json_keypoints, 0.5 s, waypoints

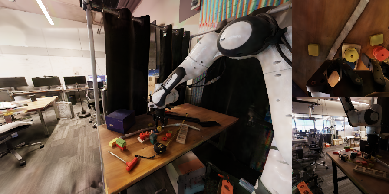R 568 -70 37, 0 0 -100, -100 5 0, 52. Camera 135 471 457, 71 -66 -24, -69 -72 -3
{"arm": {"points": [568.3, -70.4, 157.5, 603.9, -71.9, 37.4, 532.1, -68.3, 37.5]}}

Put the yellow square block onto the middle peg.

{"arm": {"points": [566.0, -69.3, 156.8, 601.3, -70.8, 36.7, 529.7, -68.4, 37.0]}}
